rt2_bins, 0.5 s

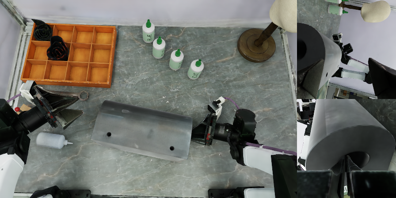R 222 -130 87, 26 94 -23, -24 -17 -96, 0. L 296 228 208, 63 -74 -23, 22 -11 97, 81. Camera 116 2 866, 29 0 -96, -1 -100 0

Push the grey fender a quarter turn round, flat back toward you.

0 136 126 128 129 129 127 255 128 128 128 128 128 128 7
